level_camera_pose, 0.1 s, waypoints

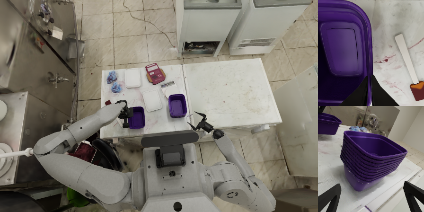R 232 1220 353, -79 11 60, 54 -34 77, 89. L -237 1217 364, -1 100 0, -99 -1 -11, 5. Camera 1331, -1 94 34, 100 1 0
R558805338421511560554466577089 L441804341499600500401499489005

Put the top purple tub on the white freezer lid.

R558805338421511560554466577090 L440809340499600499401499490000
